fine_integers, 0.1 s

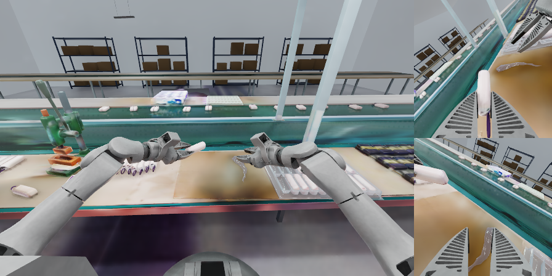R 436 -153 131, 79 38 -48, 56 -76 32, 50. L 428 98 165, 71 -57 -41, -69 -48 -54, 27. Base. Camera -242 23 571, 89 -1 -46, -1 -100 0
43638,-15308,13066,-24454,-10661,-15861,5015,42784,9849,16488,20803,-15818,16975,2735,0,0,0

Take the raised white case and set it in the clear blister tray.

41973,-13872,15137,-22825,-13306,-16283,5206,41934,8147,16740,19609,-17189,16936,2118,-25,-21,0
